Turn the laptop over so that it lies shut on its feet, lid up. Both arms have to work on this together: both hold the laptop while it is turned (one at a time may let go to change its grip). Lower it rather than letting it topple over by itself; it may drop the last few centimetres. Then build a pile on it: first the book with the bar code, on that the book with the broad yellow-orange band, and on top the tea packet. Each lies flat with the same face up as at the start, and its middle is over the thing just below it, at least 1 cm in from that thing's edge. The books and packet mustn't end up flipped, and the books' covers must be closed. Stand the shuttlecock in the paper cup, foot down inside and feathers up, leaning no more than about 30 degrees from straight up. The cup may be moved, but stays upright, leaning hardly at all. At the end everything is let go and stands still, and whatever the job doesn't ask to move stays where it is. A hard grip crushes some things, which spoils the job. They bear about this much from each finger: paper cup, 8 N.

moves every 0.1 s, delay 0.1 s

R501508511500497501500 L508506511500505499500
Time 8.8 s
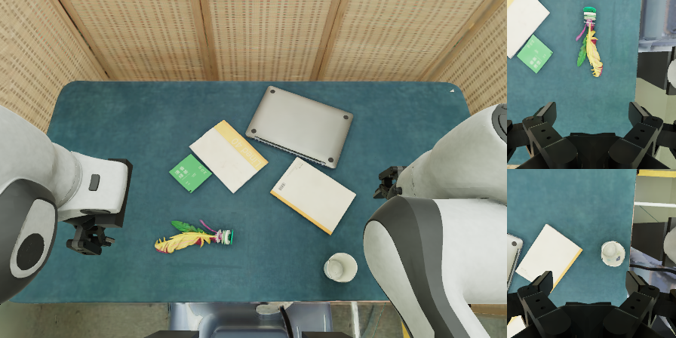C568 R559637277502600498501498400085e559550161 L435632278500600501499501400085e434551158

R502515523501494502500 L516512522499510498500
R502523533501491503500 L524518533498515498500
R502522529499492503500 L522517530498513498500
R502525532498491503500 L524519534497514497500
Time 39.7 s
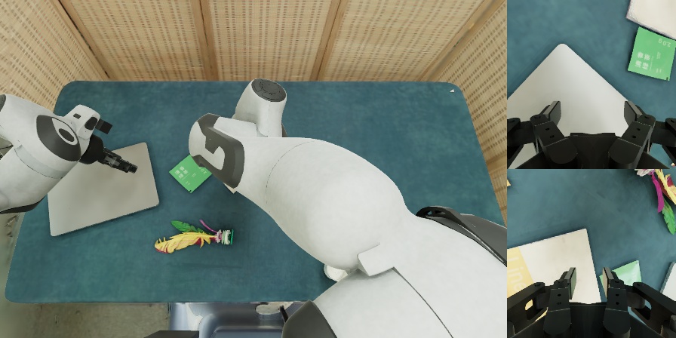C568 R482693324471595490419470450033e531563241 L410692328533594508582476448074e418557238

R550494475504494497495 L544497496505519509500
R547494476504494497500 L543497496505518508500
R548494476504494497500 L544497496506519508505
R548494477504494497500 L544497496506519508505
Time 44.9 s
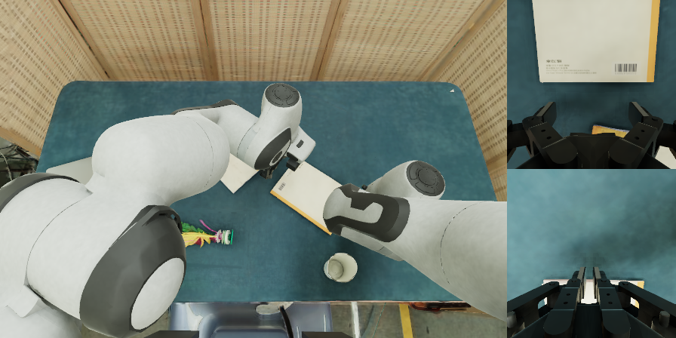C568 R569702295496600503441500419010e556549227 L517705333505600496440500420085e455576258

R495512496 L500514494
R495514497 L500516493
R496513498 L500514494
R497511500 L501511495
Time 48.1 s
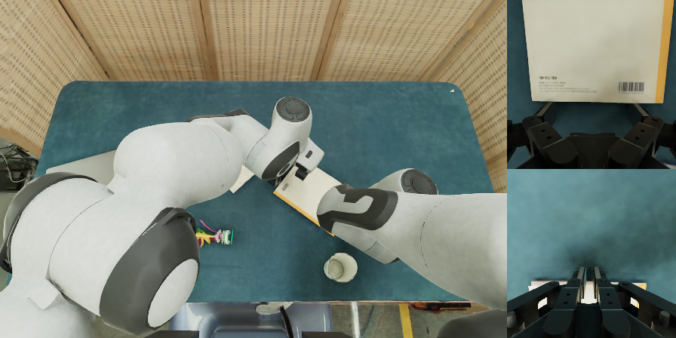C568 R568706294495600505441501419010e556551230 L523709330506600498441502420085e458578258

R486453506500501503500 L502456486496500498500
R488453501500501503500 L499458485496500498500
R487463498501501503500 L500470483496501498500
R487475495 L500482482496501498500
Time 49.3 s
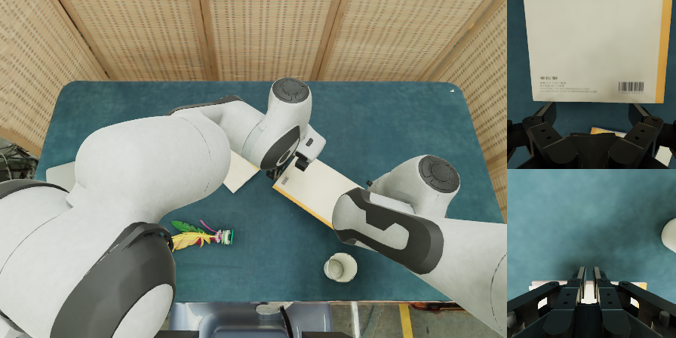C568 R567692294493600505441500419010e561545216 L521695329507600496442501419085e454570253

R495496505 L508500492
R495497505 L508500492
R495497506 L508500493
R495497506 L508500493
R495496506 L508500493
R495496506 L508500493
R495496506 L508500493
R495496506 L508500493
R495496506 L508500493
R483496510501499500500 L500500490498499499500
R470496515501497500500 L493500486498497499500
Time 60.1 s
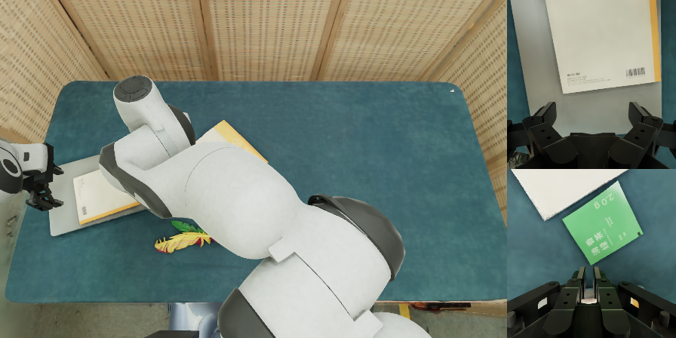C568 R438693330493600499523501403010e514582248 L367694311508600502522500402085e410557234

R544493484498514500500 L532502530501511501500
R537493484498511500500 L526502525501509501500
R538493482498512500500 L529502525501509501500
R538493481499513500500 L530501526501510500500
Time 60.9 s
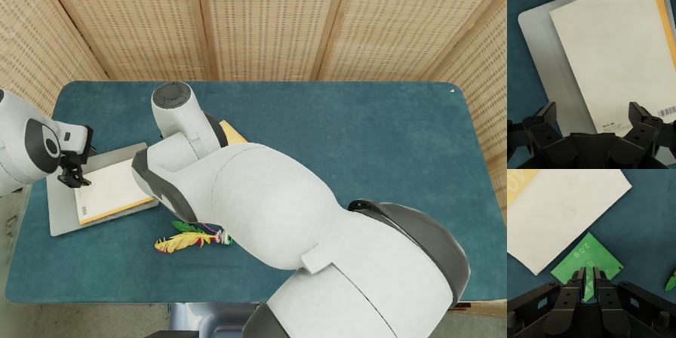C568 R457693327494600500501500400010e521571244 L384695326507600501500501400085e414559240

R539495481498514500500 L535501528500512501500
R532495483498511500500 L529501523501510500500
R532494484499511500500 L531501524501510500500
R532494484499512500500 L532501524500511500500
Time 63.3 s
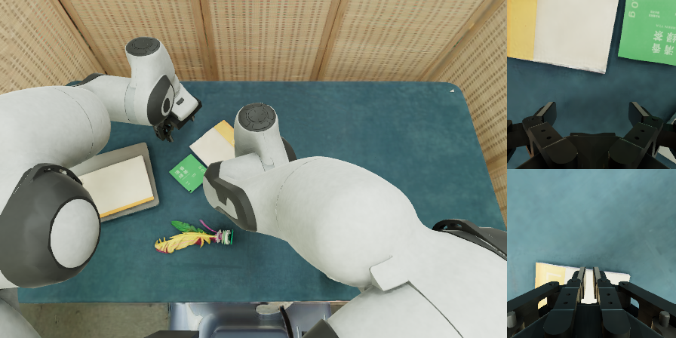C568 R497698322497600503437500422010e532561238 L444700361502600497439499421085e429576261

R504508494499508500500 L521509515501508498500
R503507494500507500500 L518507513500508498500
R503507494500506500500 L516506512500507498500
R502506494499505500500 L514504511500506498500
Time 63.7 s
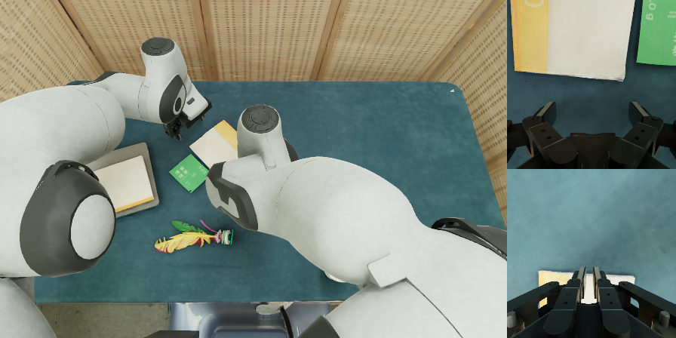C568 R499700322497600503432500427010e532561238 L449703364502600497433499425085e431581264

R501506494499504500500 L513503510501505498500
R501505494499504500500 L512503509501505498500
R501505494499504500500 L512503508500505498500
R501505494500503500500 L512503508500505498500
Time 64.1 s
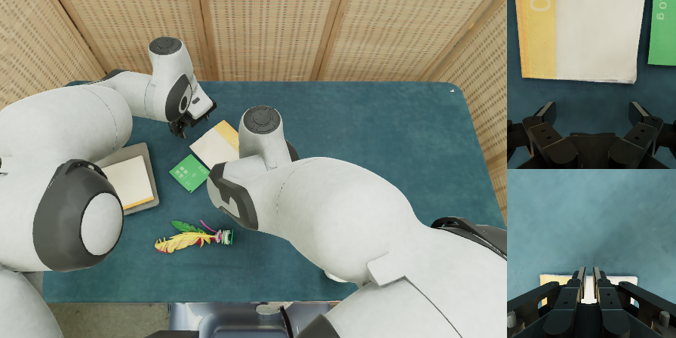C568 R500700322497600503429500429010e532561238 L452705365501600497431499428085e432583265

R500505494 L510502507500504498500
R500505494 L507500506501503498500
R499504493 L505499505501502498500
R499504493 L504498504
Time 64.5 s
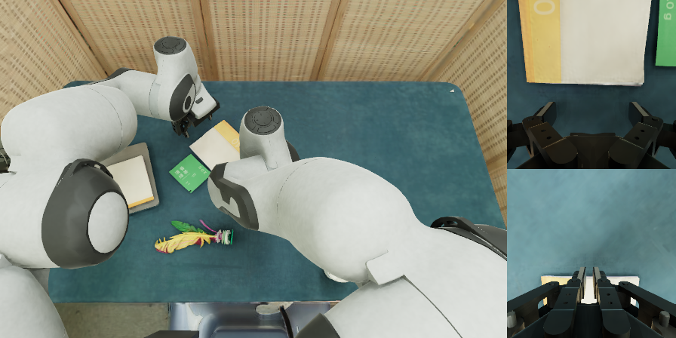C568 R500701322497600503428500430010e532561238 L454706366501600497429499429085e433584266

R499503494 L503498504
R500502496 L503498504
L503499503
L502500502
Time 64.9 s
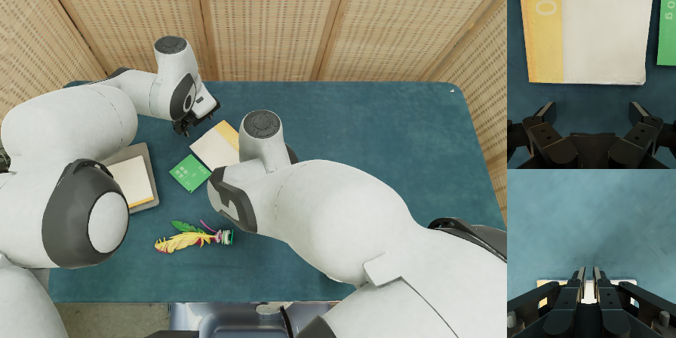C568 R500702320498600503428500431010e531561238 L455705367502600497429499430085e433585266

hold
hold
hold
hold
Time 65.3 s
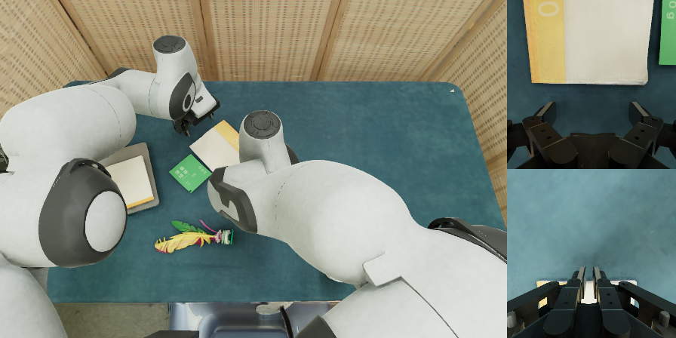C568 R500702320498600503428500431010e531561238 L455705367503600497428500430085e432585267

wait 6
R500504502499501500500 L502505501
R500509504 L504510502500501501500
R500513504 L504514501
R500516505 L504515502
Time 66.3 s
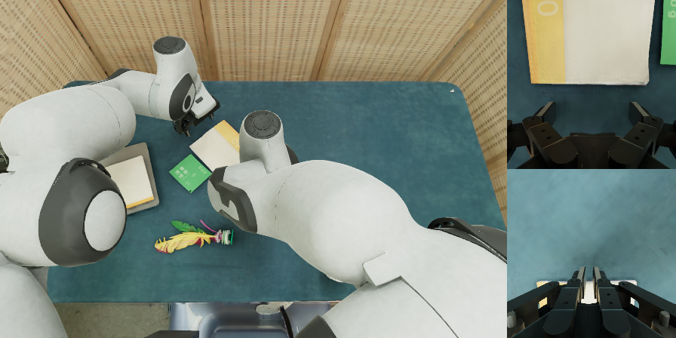C568 R500702320497600503427500431010e531562238 L455706367503600497428500431085e432586267

R500516506 L504513501
R499514506 L504510500
R498512506 L503507500
R497511506 L503505500
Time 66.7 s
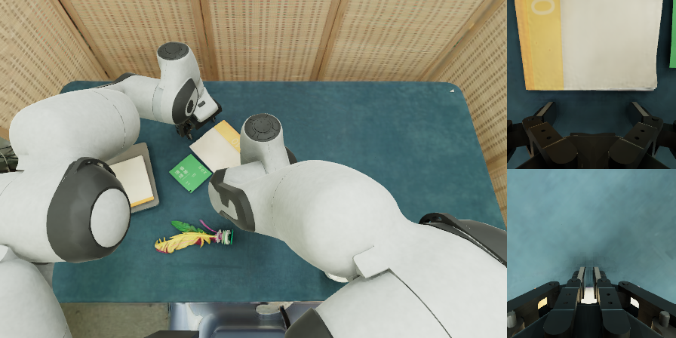C568 R501705320498600502427500432010e530563240 L456710367503600497427500432085e432588268

R497510506 L503504499
R496510506 L503504499
R496510506 L503505498
R496509506 L504507497
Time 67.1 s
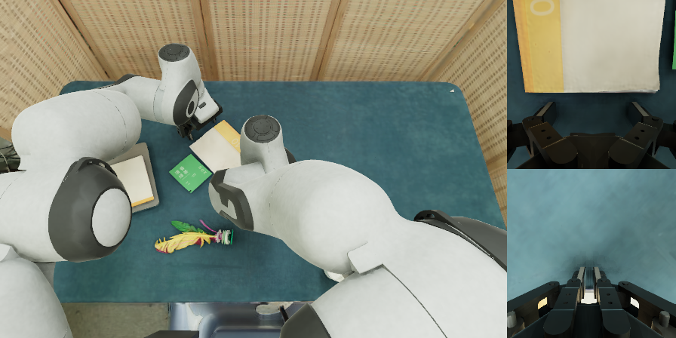C568 R501706320498600502427500432010e530564241 L457711367503600497427500432085e432588268

R496509505 L504508497
R496509505 L505509496
R497509505 L506509495
R497508505 L507510494
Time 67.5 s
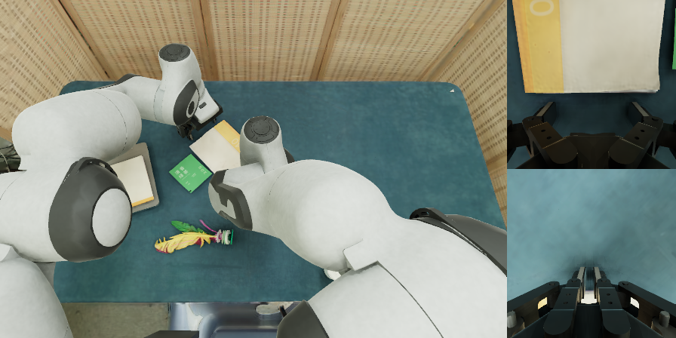C568 R501708321499600502426501432010e529564241 L457711367503600497427500432085e433588268

R497508505 L508510493
R497508505 L509509492
R497508505 L510509491
R497508505 L511509490
R497508505 L512509488
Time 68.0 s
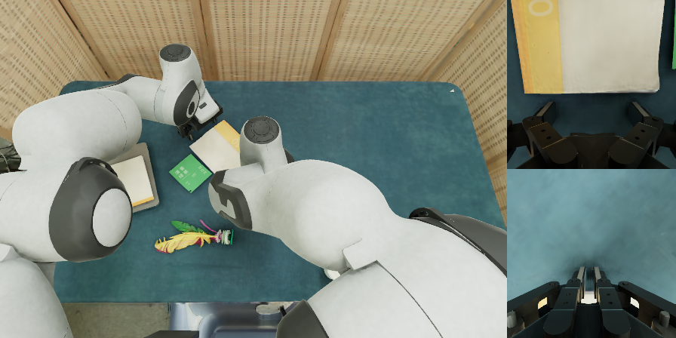C568 R501708321498600502426500432010e529565241 L457711367502600497426500432085e433588268

R496508505 L513509487
R496508506 L514509486
R495507506 L515509485
R494507507 L516509484499497499500
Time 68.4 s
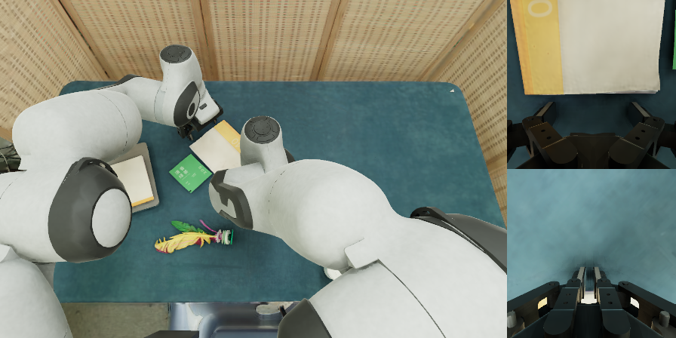C568 R501708321498600502426500432010e529565241 L457711367502600498426501433085e433588268

R493506509501499501500 L517508482498497499500
R492504510502499502500 L517505481497497498500
R492502509502499503500 L517503480496497498500
R493497508503499503500 L517498479495497497500
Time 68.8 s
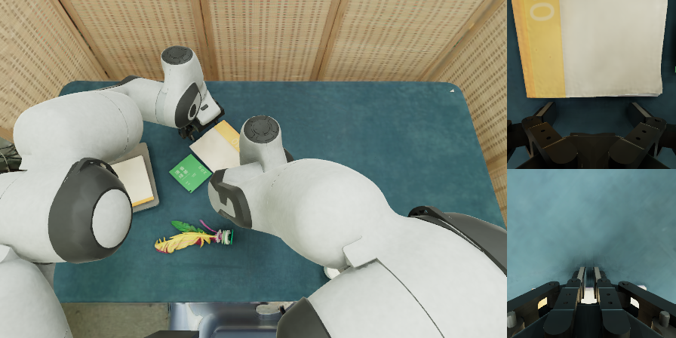C568 R500708322497600504426500433010e529565242 L458711366503600499426501433085e433588268

R493492508503498504500 L516493479494497496500
R494484507502498503500 L513485480493497496500
R494476508503498504500 L510477480493497496500
R493465507503498503500 L510468480493497496500
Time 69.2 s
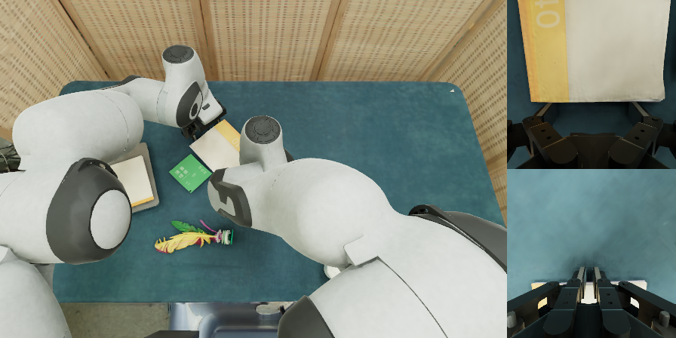C568 R499707323496600505426500433010e530565242 L460710366504600498426502433085e433587267

R493455506502498503500 L511460480493498497500
R495451502502498503500 L510459481494499497500
R499451499 L510460483494499497500
R500462498 L511472482494499497500
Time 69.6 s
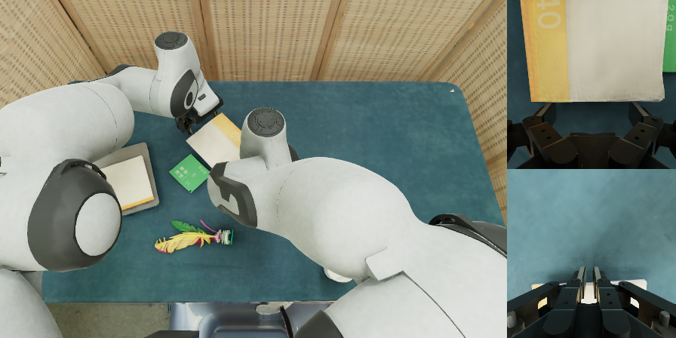C568 R498699324493600506426499433010e532561239 L458701367505600497427502432085e432583265

R500474497 L511484481494499497500
R499484497 L511493481494500497500
R499491498 L511497482495500497500
R499493498 L511498482495500497500
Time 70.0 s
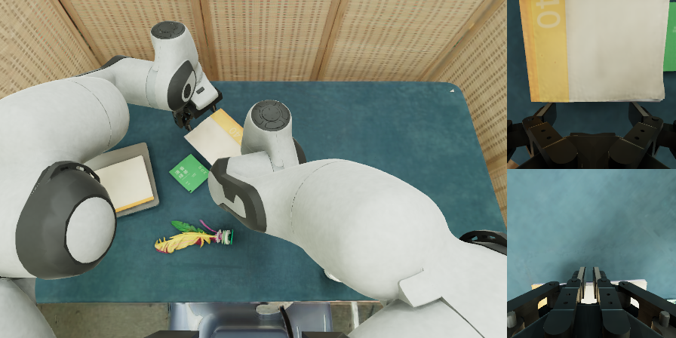C568 R498693324492599508426499432010e535558235 L459696366505600497427501431085e432580264

R499495499 L511498483495500497500
R498497500 L510497484496499498500
R497497503 L509497487497499498500
R496498504 L507497489
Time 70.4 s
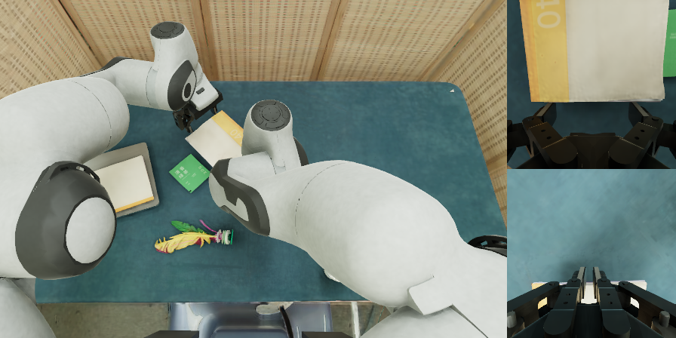C568 R499692322493600506427499431010e536557234 L459696365507600494427501431085e432580264

R495498505 L507497490
R495498506 L506497491
R494498506 L506497491
R494498506 L507497491
R494498506 L507498491
R494498506 L507498491
R494498506 L507498492
R494498506 L506498492
R494498506 L506498492
R494498507 L506498492
R494498506 L506498492
R485498509501498500500 L501498484498497500500
R476498512501495500500 L495498477498495500500
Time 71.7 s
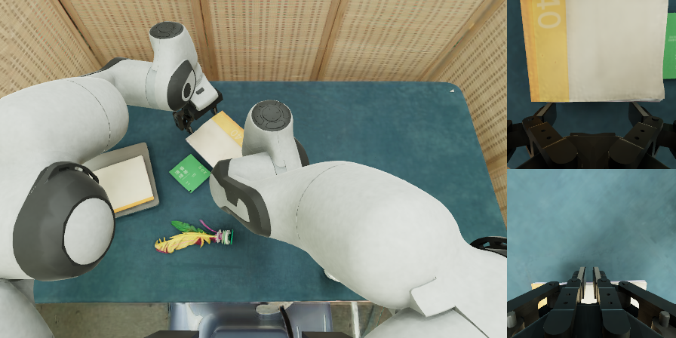C568 R500692322493600506428499431010e536557234 L460696364507600494428501431085e431579263

R467497512501491501500 L482497471498491500500
R460497513502489501500 L471497468499487500500
R465498516503491502500 L477497472499488500500
R463500516503490502500 L476498471500487500500
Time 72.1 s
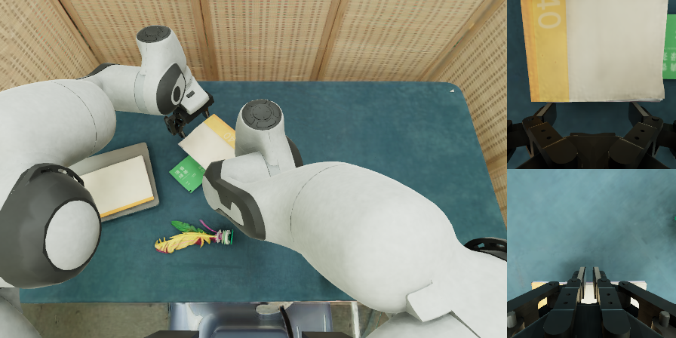C568 R495691320493600504433499426010e535557233 L453695360508599493432500427085e429576261

R462502516503488502500 L475499471500486500500
R462503516502488501500 L475500471500486501500
R457503516502487501500 L471499469500485501500
R454503516502487501500 L469498469500484501500
